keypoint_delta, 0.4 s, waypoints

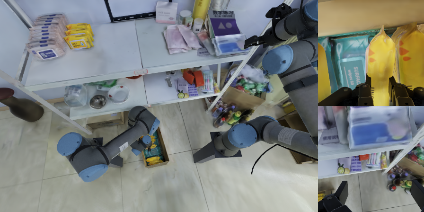R 463 511 581, -1 87 49, 100 -1 4, 87. L -107 1563 312, 0 100 0, -16 0 99, 24. Camera 1691, 0 89 45, 100 0 0

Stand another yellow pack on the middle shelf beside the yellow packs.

R500500500496500500504500500 L501340499504500477496500523
